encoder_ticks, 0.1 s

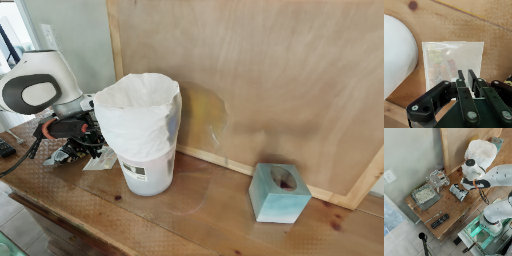R joints -16 -20 10 -162 -10 146 -21, 374 -67 63, 6 -16 -99, -39 91 -17, 14. Camera 75 -559 525, 75 34 -56, 44 -90 5
1862,1824,2163,202,1933,3715,1809,14

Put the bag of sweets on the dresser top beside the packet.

1830,1892,2165,199,1887,3784,1833,0
